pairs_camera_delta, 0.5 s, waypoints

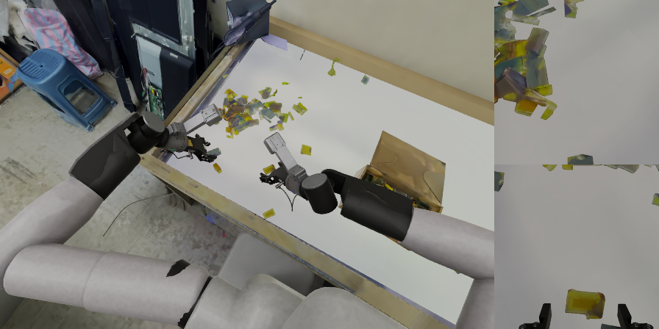R 83 19 758, -31 -16 94, 85 -49 20, 65. L -127 -48 782, 44 12 89, 40 86 -32, 49. Camera 747, 1 -35 -94

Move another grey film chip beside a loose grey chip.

R: position x=-5 y=+1 z=+22 rotation rx=-0.1 ry=-0.1 rz=-0.1 | L: position x=+10 y=+5 z=+20 rotation rx=-0.1 ry=+0.1 rz=-0.1 grip=+1
